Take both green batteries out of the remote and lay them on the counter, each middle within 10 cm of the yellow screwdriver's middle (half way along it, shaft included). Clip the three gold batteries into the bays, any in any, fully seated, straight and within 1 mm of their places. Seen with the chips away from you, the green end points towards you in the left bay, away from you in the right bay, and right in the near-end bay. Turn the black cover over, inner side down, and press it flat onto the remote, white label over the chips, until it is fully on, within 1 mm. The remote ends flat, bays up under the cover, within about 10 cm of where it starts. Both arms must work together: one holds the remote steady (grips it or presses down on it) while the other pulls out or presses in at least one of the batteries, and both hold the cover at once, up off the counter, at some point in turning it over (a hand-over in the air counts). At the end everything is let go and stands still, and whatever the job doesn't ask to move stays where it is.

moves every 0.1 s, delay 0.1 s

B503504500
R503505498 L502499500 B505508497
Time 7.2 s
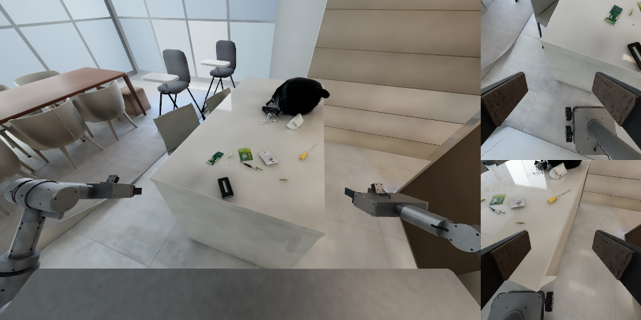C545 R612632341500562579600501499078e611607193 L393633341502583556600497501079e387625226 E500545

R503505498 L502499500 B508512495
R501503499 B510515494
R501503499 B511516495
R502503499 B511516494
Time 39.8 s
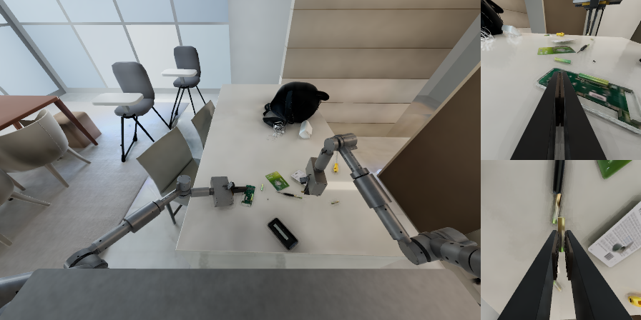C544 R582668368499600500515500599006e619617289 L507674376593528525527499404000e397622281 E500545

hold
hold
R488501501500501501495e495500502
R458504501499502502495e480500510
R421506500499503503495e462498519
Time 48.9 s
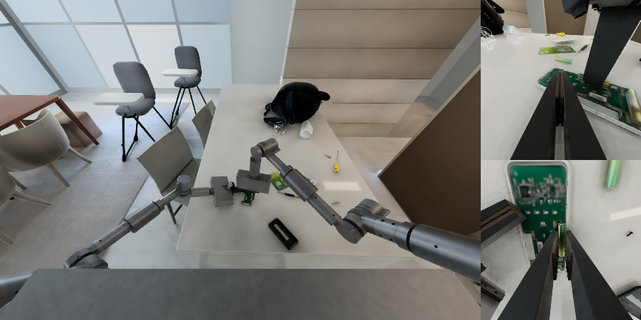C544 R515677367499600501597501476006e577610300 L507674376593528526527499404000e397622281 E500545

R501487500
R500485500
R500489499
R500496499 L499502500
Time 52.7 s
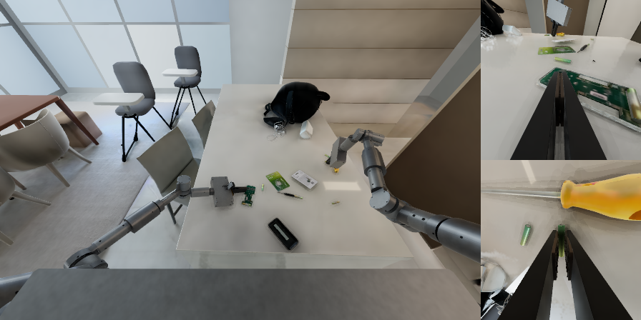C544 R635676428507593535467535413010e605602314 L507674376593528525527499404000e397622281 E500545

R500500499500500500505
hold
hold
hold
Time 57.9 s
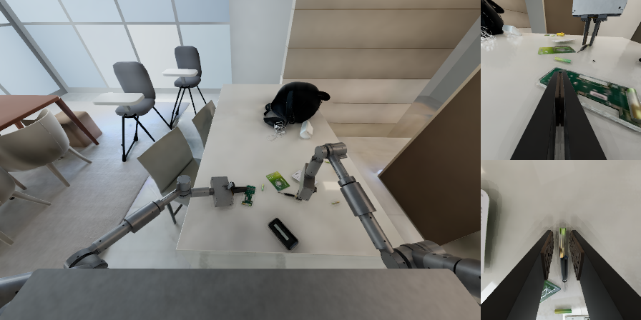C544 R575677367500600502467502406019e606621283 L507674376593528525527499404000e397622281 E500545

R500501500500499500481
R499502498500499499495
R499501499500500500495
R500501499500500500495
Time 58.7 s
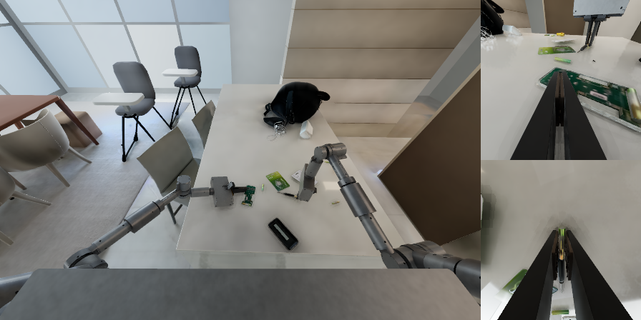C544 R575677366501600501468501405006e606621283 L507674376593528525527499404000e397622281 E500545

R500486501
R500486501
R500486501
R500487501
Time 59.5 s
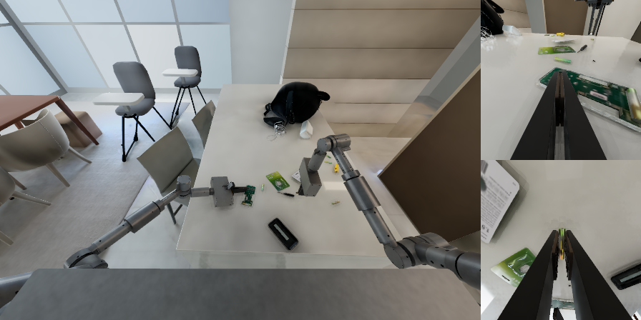C544 R574667366500600501499501400006e610619287 L507674376593528525527499404000e397622281 E500545

R501500501500464500495
R501500501500464500495
R501500501500480499495
R501500500500496499495
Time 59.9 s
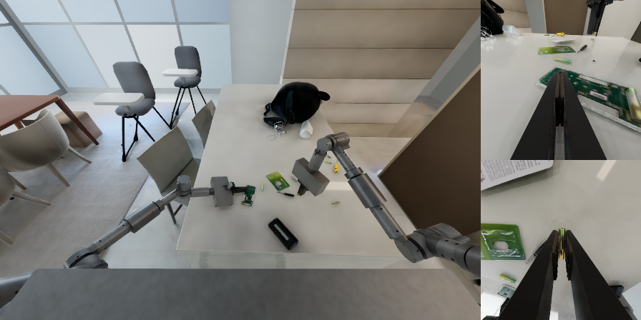C544 R574667366500600501547501412006e618617290 L507674376593528525527499404000e397622281 E500545

hold
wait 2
R492501502500497501495e494500503
R471503506499490502495e480499509
R444505510499480502495e461498517
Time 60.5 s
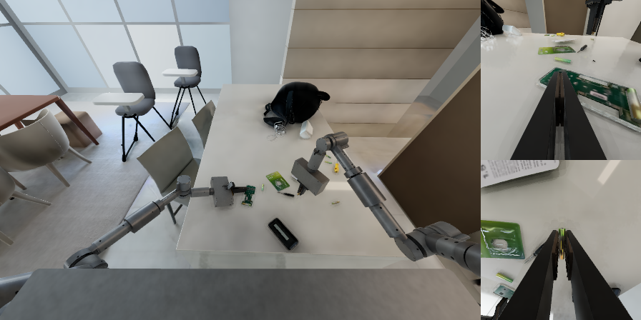C544 R572667367500600501553501415006e615617292 L507674376593528525527499404000e397622281 E500545

R421504510500472502495e446495520
R409502505501467502495e438491518
R407500498501465501495e437488515
R416499492501467499495e442486511
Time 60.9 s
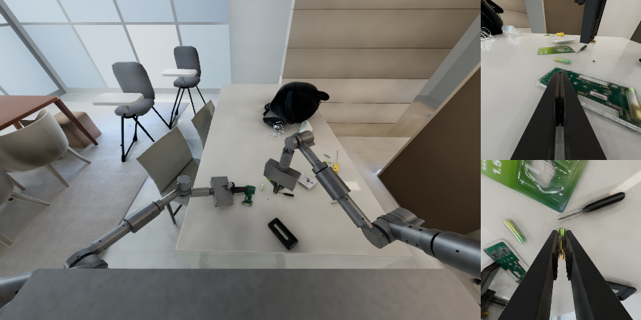C544 R540669370497600500584502445006e595614299 L507674376593528525527499404000e397622281 E500545

R433498490501473498495e454487506
R459498492501484499495e471491503
R483499497501494500495e489497500
R496499499
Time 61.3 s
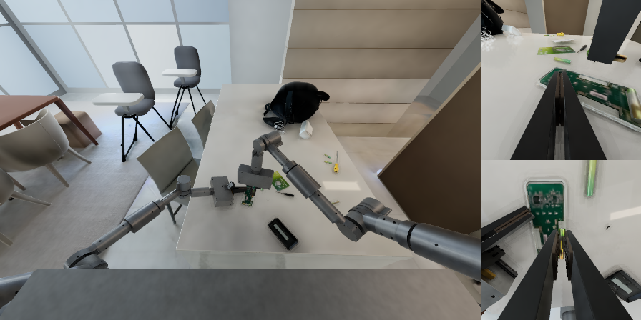C544 R516668366499600502597502476006e578610301 L507674376593528526527499404000e397622281 E500545

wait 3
R500503500
R500505500
R500505500
R501504500
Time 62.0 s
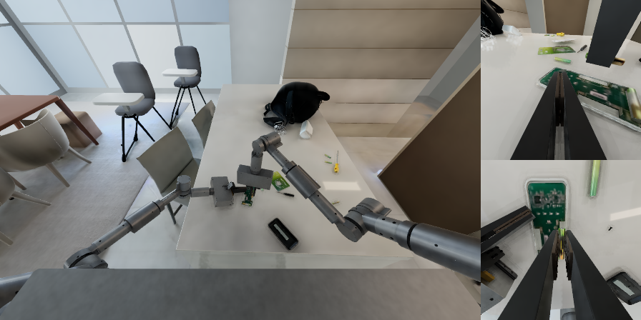C544 R516669367499600502597502476006e578610301 L507674376593528525527499404000e397622281 E500545

R500504500
R500505501
R500505500
R500504500
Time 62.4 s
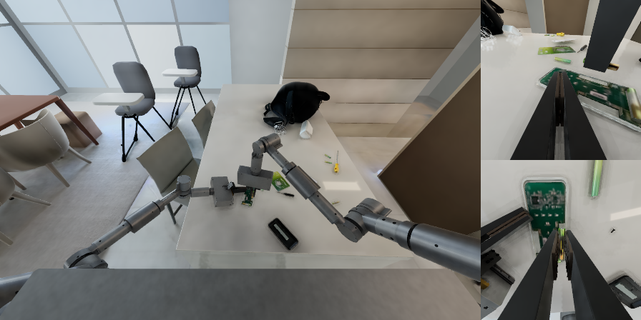C544 R516671367499600502597502476006e578610301 L507674376593528525527499404000e397622281 E500545

R501504500
R501505500499499499495
R500505500
R500504500
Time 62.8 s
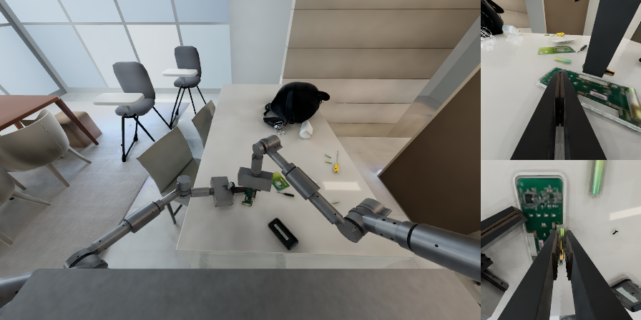C544 R517674367500600501597500476006e578610301 L507674376593528525527499404000e397622281 E500545

hold
hold
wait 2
R499502500
R498505500501500501495
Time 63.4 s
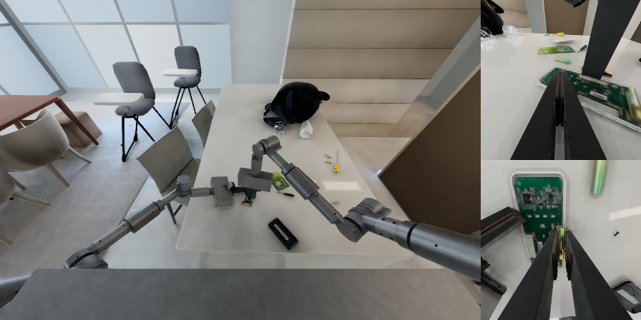C544 R517675367500600501597500476006e578610301 L507674376593528525527499404000e397622281 E500545

R498506500
R500507499
R500506499
R501506499
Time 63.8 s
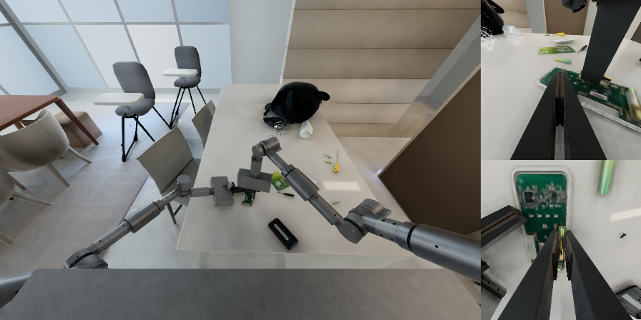C544 R516676367499600502597502476006e578610300 L507674376593528526527499404000e397622281 E500545

R501504500
hold
R499499500500500500514
R499497501500500500508
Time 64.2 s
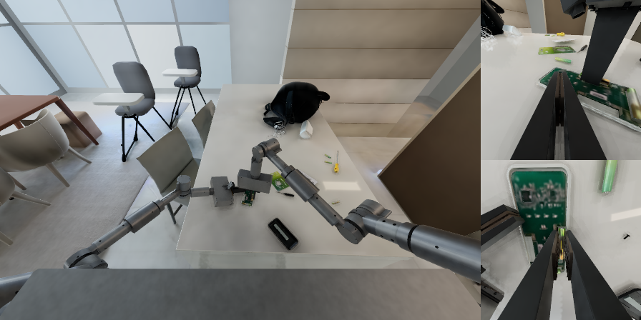C544 R516677367499600502597502476006e578611300 L507674376593528526527499404000e397622281 E500545

hold
hold
hold
hold
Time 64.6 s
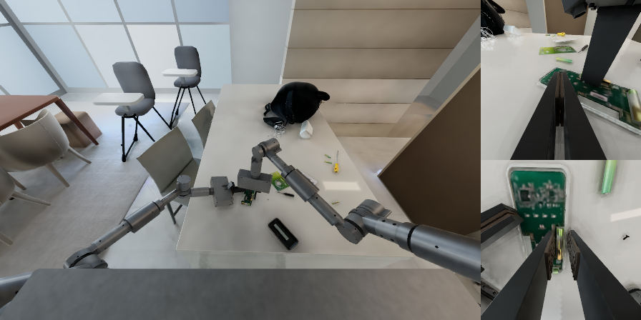C544 R516677367499600502597502476015e578610300 L507674377592528526528499404000e397622281 E500545

hold
R500494500500500500504
R500488500
R500487500
R499486500
R500486500
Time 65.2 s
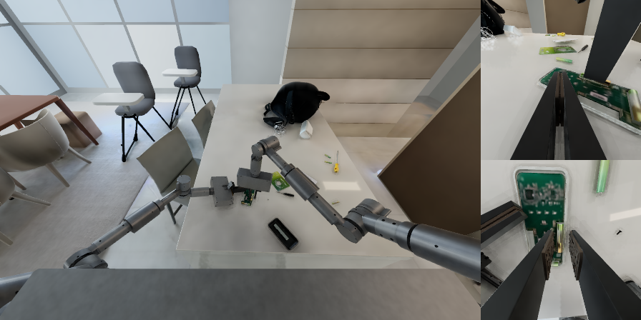C544 R515673367499600502597501477018e578610300 L507674377592528526528499404000e397622281 E500545

R500492500
R500498501
hold
hold
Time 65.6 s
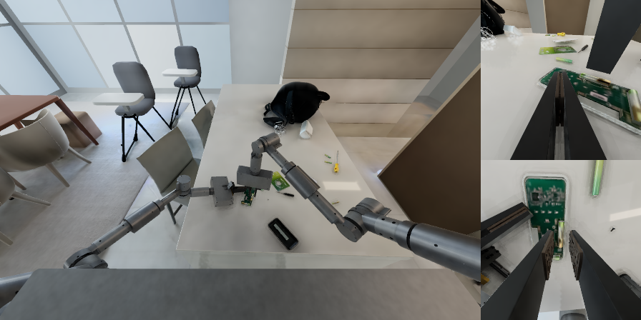C544 R515670367499600502597501477018e578610301 L507674377592528526528499404000e397622281 E500545

R503499502500502501500e501501499
R511496505500507503500e504504495
R525493511499514505500e507508489
R545493515499521505500e510511484
R565494518499528505500e513514479
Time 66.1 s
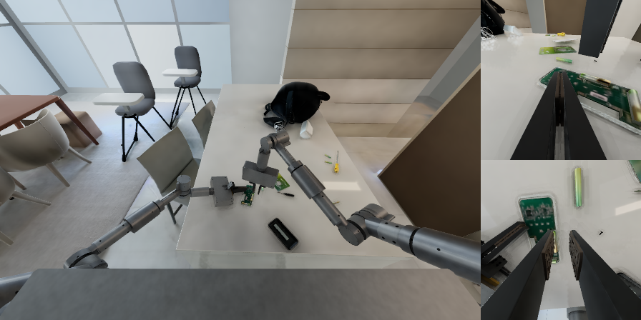C544 R520668369495600502594505467018e579611299 L507674377592528526527499404000e397622281 E500545

R586498515499533504500e516515475
R606502508499537502500e518515473
R621507497498539500500e518514472
R627510483497539498500e517512473
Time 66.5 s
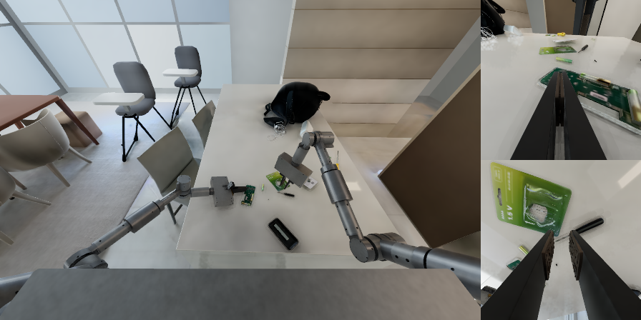C544 R555666376490599505568510428018e585617289 L507674377593528526527499404000e397622281 E500545

R622511470496536496500e516510475
R607509463496532495500e515508478
R582506465496524495500e511506483
R549503476497514497500e507503490
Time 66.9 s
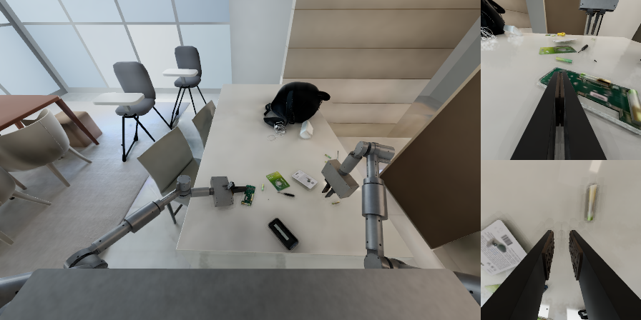C544 R610670364498600503518503402018e592622279 L507674377593528526527499404000e397622281 E500545

R518501490499506499500e502502495
R503500498
hold
hold
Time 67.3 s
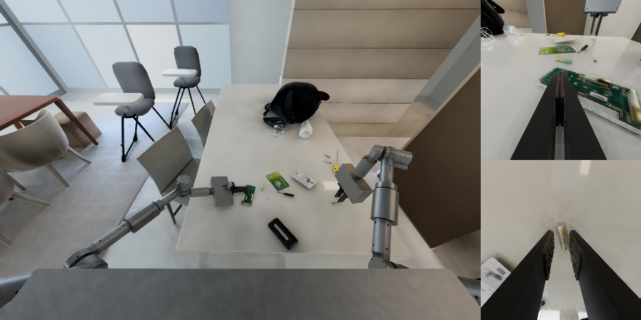C544 R619670360501600501509501400018e594622277 L507674377593528526527499404000e397622281 E500545

hold
R498504499500495500500 L503495502
R496508498500490500500 L506490504
R495509498500489500500 L507488504
R497506499500492500500 L505491503
R498507498500494500500 L496494500501500500540
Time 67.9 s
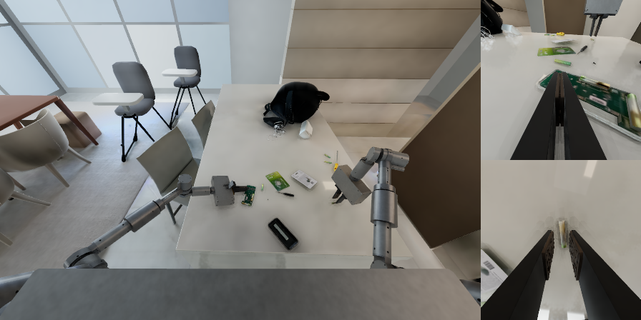C544 R617673360500600502521502402018e595623275 L508672377592529525527498404000e397622281 E500545

R498509498500494500500 L489495498500500500540
R498510498500494500500 L487495497500500500540
R499506499500497500500 L491497497500500500540
R500505499 L492497498500500500529
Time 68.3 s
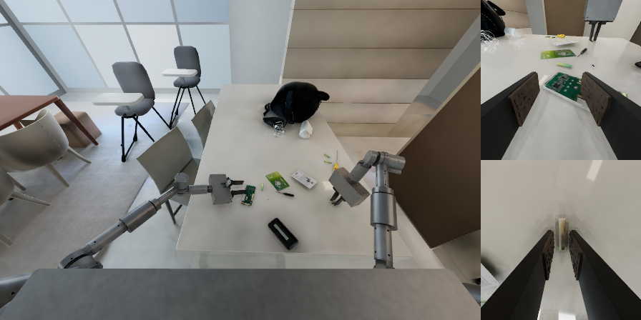C544 R616676359500600502529502404018e595623273 L505670377592528526527500404050e394622280 E500545

R500506500 L490496497500500500509
R500506499 L489496497
R500505499 L490497498
R500503500500499500482 L495499499
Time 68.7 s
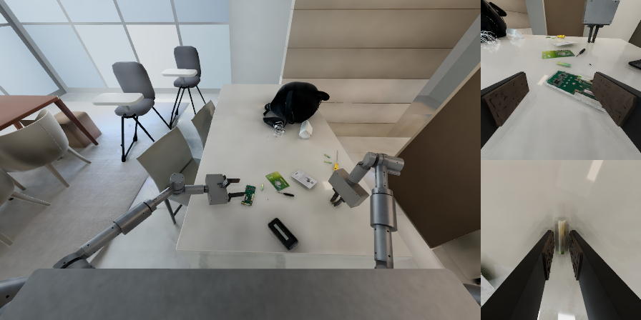C544 R616678359500600502529502404018e595623273 L501668376592529526527500404077e391622278 E500545

R500501500500500499482
R498503497500500500495
R500500498500500500495
R500501499500500500495
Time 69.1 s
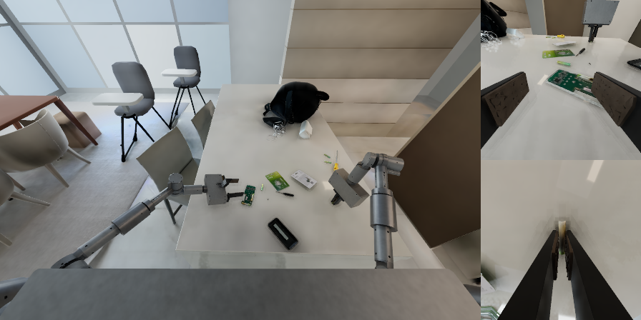C544 R617678360501600503529502404006e595624272 L500668375592529526527500404077e390622277 E500545

R500496500 L496495499
R500490500 L491491498
R500488500 L489491497
R501488500 L489492497
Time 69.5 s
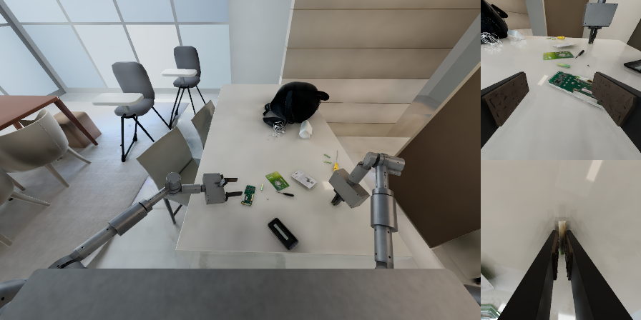C544 R616676359501600502529502404006e595624272 L498666375592528526527500404077e388622276 E500545

R500488501 L489491497
R500488501 L489491497
R500491501 L492494498
R500495501 L497497499
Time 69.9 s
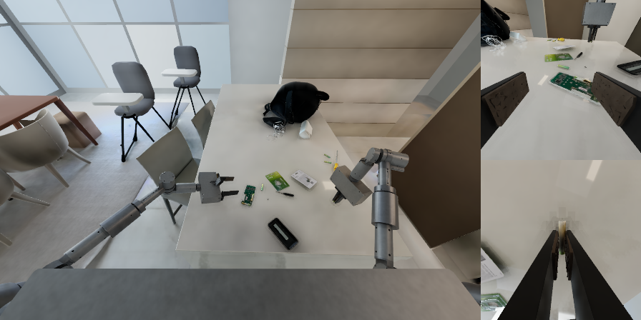C544 R616672359500600502529502404006e596623274 L494662374592528526527500404077e384622274 E500545

R500499500
hold
hold
R492499504500498501495e499499503
R468498516501492503495e496498508
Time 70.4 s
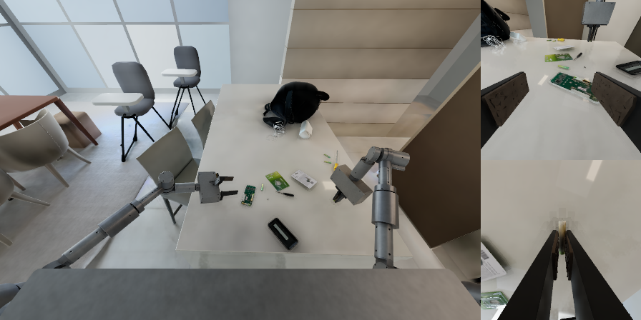C544 R615671359500600502530502404006e595623275 L493661373592528526527500404077e384622274 E500545

R437496530503485505495e492496516
R408493537504479506495e488493522
R387490535504475506495e485490527
R376488526503472506495e482488531
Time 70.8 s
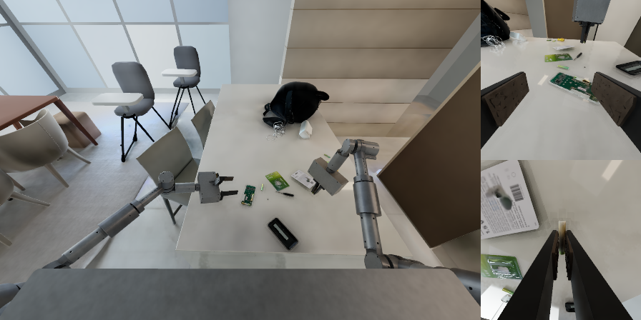C544 R586668371493600505551508415006e592621282 L493661373592528526527500404077e384622274 E500545

R374489513502470504495e481485533
R381491500502471501495e480483533
R395495490501473498495e480481532
R414501485501475496495e481479531
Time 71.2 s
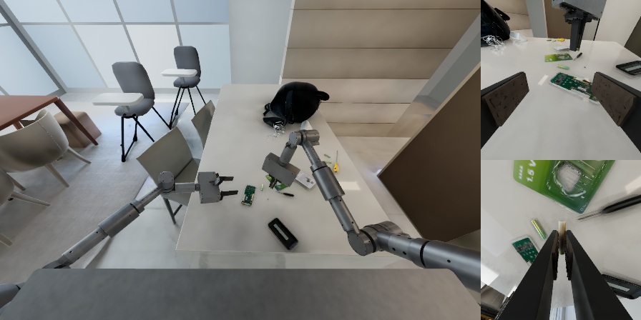C544 R540665375486599503579513440006e585615293 L493661373592528526527500404077e384622274 E500545

R434505485501479494495e483479528
R454507487501484493495e485480524
R470507491501488493495e487483520
R482506495501492494495e490486514
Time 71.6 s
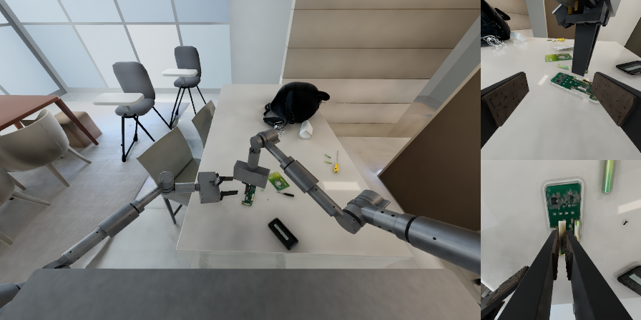C544 R510667369494600501594506467006e578607305 L493661373592528526527500404077e384622274 E500545

R491503499501496497495e495492508
R497501500e499497503
hold
hold
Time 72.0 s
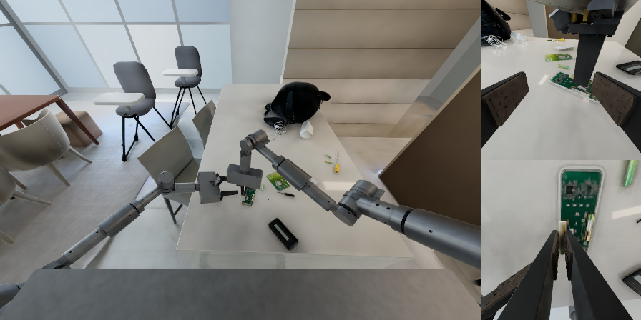C544 R505669367499600501597502474006e575603309 L493662373592528526527500404077e384622274 E500545

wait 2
R500502499
R500504499
R500504499
R500504499
R501505498
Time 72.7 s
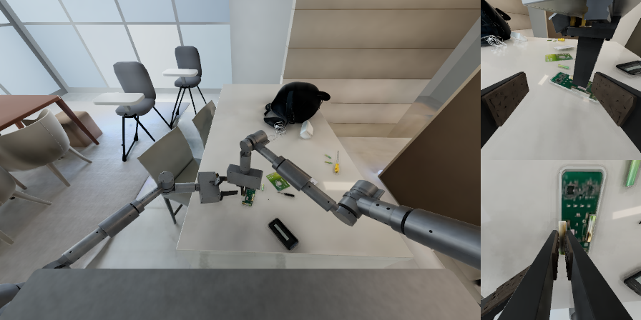C544 R505670367499600502597502474006e575603309 L493662373592528526527500404077e384622274 E500545

R501505498e495503494
R500505498e494503493
R499504498
R500504498
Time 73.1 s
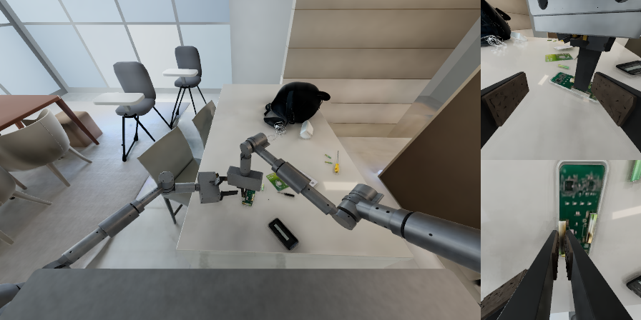C544 R505672366499600502597501474006e574605307 L493661373592528526527500404077e384622274 E500545

R501504499
R500505499
R500504499500500499495
hold
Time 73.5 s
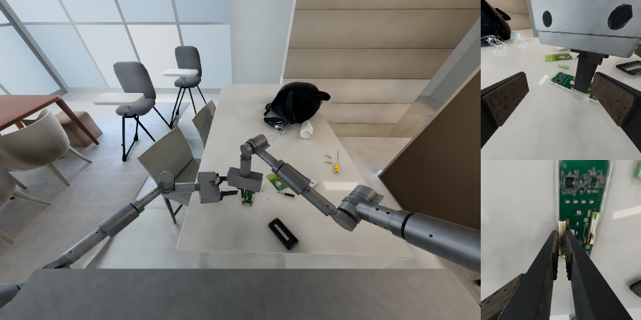C544 R505673366499600502597501474006e574605306 L493661373592528526527500404077e384622274 E500545

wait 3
R500503499
R500506498
R500507498
R501507499
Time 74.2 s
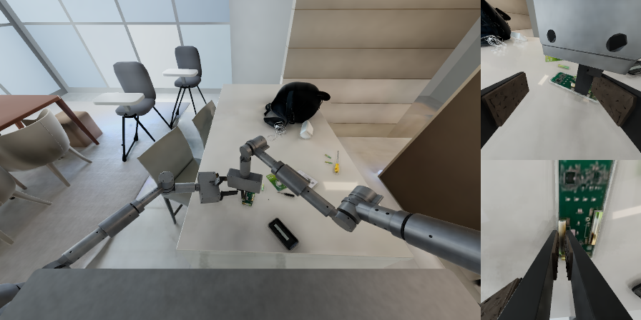C544 R505675366499600502597501474006e574605306 L493661373592528526527500404077e384622274 E500545

R501506499
R501506499
R501504499
Re497502496
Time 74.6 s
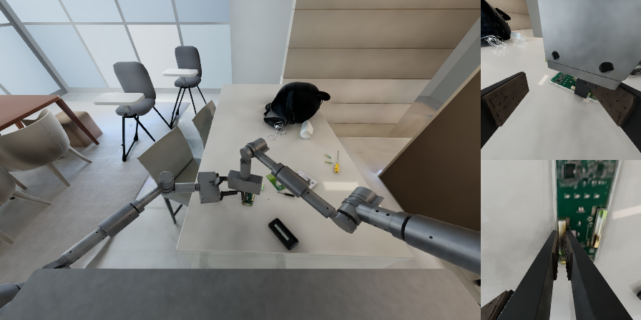C544 R505677365499600502596501474006e574606305 L493661373592528526527500404077e384622274 E500545

R499499501500500501514e496501496
R499498501500500501508
hold
hold
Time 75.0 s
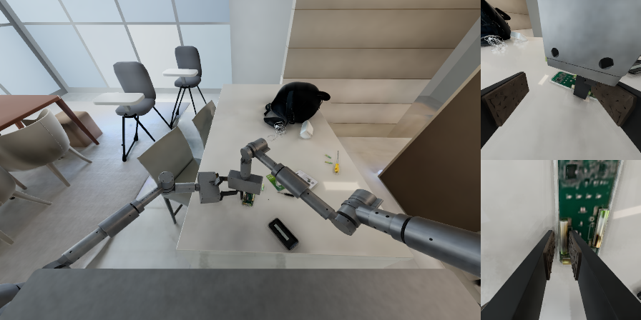C544 R505677365499600502596502474016e574606304 L493662373592529526527500404077e384622274 E500545

hold
hold
hold
R500494500500500500540
R500488500500500500540
